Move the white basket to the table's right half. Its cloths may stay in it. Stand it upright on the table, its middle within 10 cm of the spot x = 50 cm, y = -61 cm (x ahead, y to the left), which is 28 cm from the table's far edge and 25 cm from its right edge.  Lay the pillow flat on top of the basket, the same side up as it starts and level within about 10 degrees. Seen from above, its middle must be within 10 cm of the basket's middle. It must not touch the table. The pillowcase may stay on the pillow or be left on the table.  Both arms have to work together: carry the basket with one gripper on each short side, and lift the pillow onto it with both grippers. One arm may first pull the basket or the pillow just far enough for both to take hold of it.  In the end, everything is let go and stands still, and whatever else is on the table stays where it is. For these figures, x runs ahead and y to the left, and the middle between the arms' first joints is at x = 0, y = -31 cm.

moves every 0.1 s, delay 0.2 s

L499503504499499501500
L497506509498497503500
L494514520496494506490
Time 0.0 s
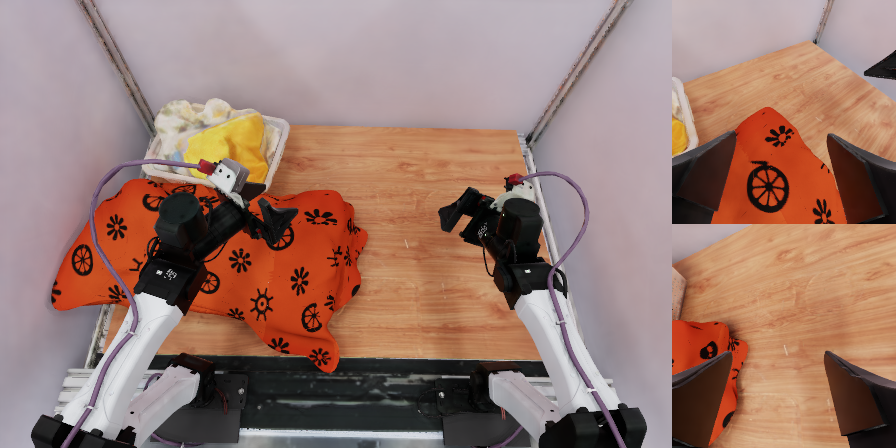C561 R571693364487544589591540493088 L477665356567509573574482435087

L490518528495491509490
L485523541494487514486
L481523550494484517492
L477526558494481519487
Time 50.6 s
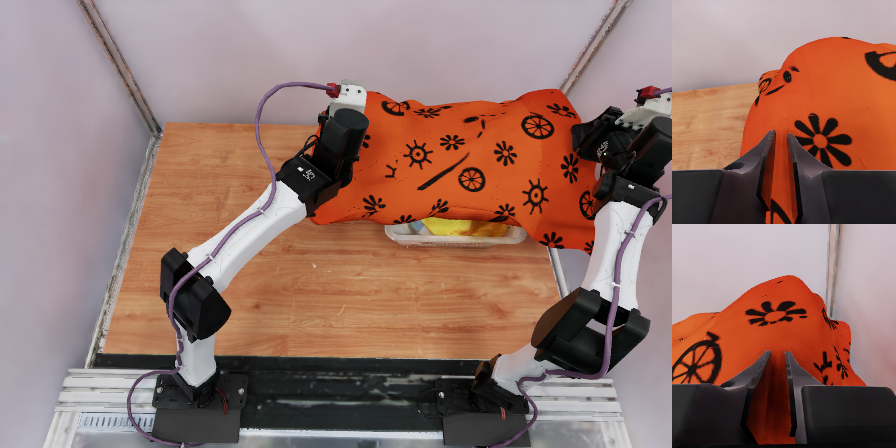C561 R628658398504517598598520493014 L505664397507528596599506491012

R501519497495498499490 L501494506507494497490
R502517497495498499490 L501493506507495497490
R501517496495498500490 L501492505507495497490
R501517496495498500490 L501492505507495497490
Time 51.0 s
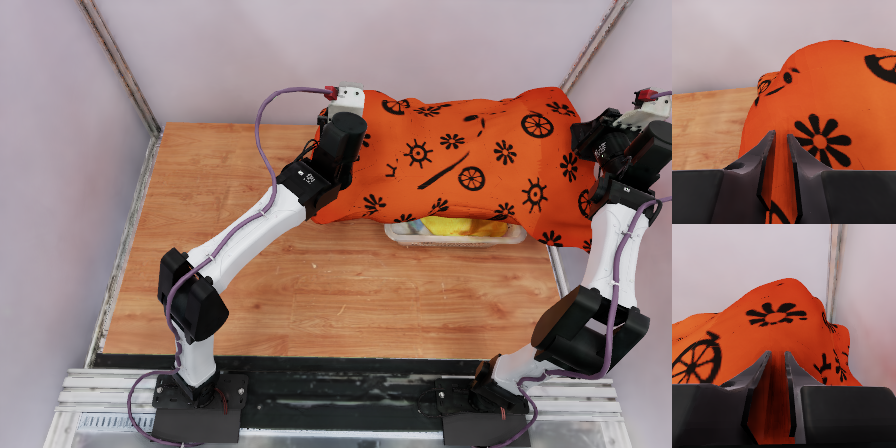C561 R628659398503514599598519494013 L505664398507525597600504492012

R501518496494498500490 L500492505507495497490
R501519496494499500490 L500493504506495497490
R501518496493498500490 L500493504506495497490
R500518496493498500490 L500492504506495498490
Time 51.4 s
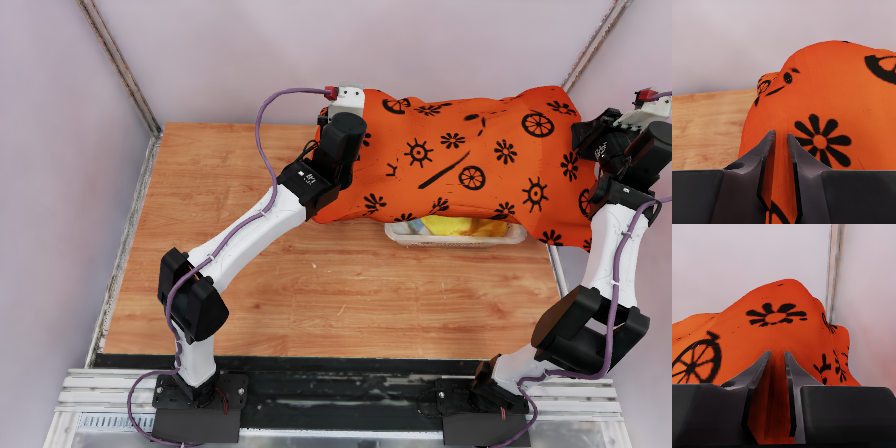C561 R628658399503513599598518494013 L506664398507524597600504492012

R500518496493499501490 L499492503505495498490
R500518496494499501490 L499494503504495498490
R499517497494499502490 L499495503504496498490
R499516497494499502490 L499496503503497499490
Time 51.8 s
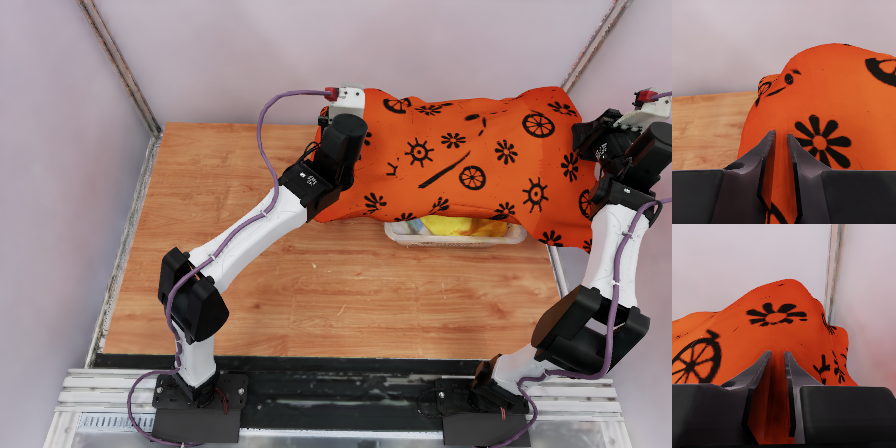C561 R629659398503514599599516495013 L506664398505522597600503494012

R498512498495500502490 L498498503502498499490
R498509499496500503490 L498499503
R498507499497500503490 L499500502
R498506500498500503490 L499501502
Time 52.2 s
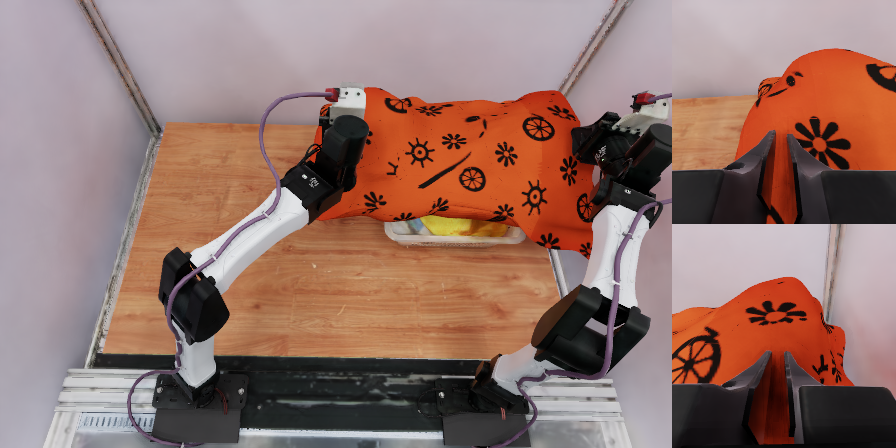C561 R629661397503517599599516495013 L506662399504519598600502495012

R498505500 L499502501
R498504500 L499502501
R498504500 L500502501
R498504500 L499502501
R498504500 L499502501
R498504500 L499502501
R498504500 L499502501
R498503500 L499502501
R498503500 L499502501
R498503500 L499502501
R499503500 L499502501
R499503500
R499503500499500501518 L500502500499500500519
R499503500499500501518 L501502500499500500519
R499503500499500500517 L501502500499500500518
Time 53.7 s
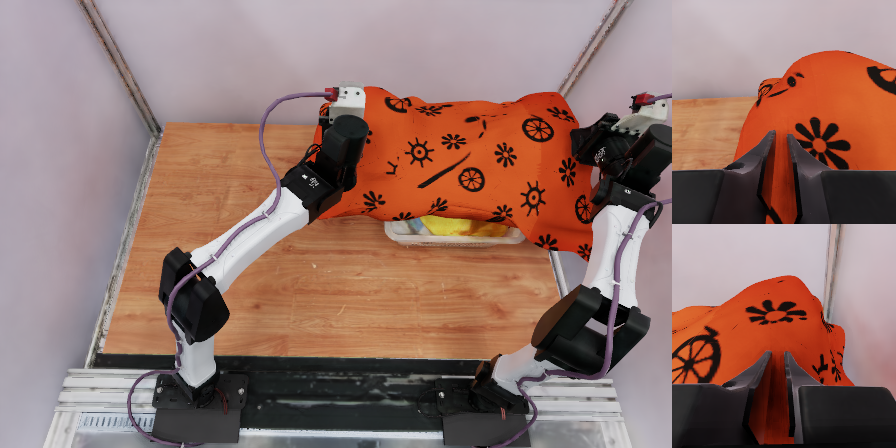C561 R629662397503518598598518494013 L506662399503518598600502496012

R505499501501501496500 L499499498
R506499501501501494500 L498500498
R506499501501501494500 L498500498
R506499501501501494500 L498500498
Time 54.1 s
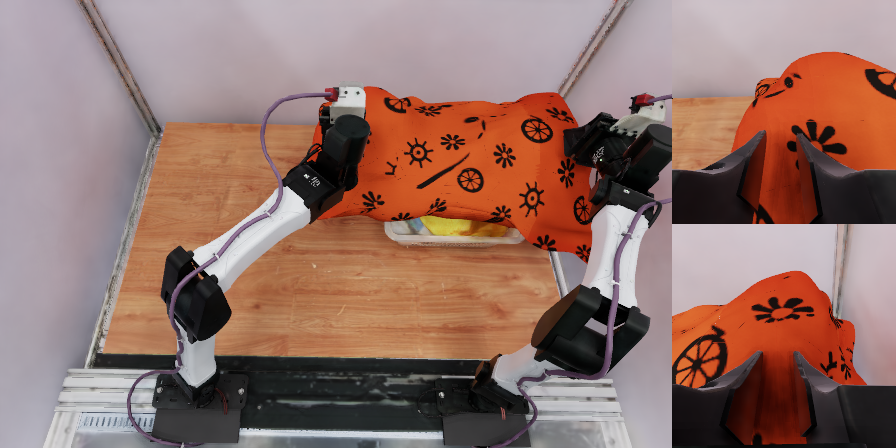C561 R627663397500519598597523495030 L507662400503518598600500497030

R506495500501501495500 L498495497
R506491499501501496500 L498491496
R505480497501501497500 L497481495
R505470495501502497500 L497472494
R505460487501502498519 L498466487501500501519
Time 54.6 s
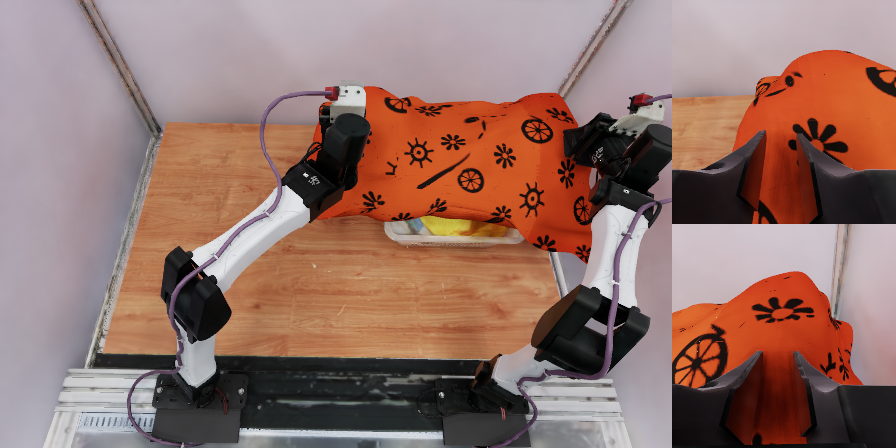C561 R627662397500520598598521496030 L506660399504520598600501496030

R506451480503502497519 L498466479501500501519
R508450467505502496539 L499473464500500502540
R510450454506503495527 L498476452499499502527
R513452446507505494532 L492474446501497501532
